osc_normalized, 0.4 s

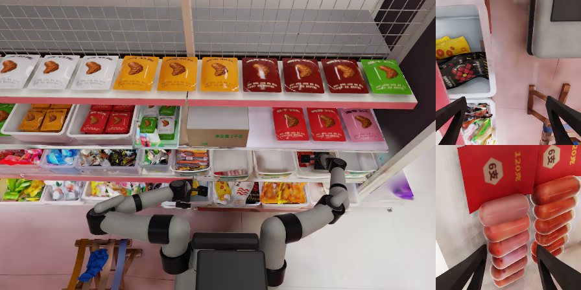R 537 -494 273, 42 1 -91, 91 1 42, 55. L 297 180 294, -2 -1 -100, -100 0 2, 90. Camera -156 21 1486, 54 1 -84, 3 -100 1

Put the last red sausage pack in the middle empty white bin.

[-0.006, -0.004, -0.003, -0.003, 0.000, 0.000, -0.27, 0.000, 0.000, 0.000, 0.000, 0.000, 0.000, -0.99]
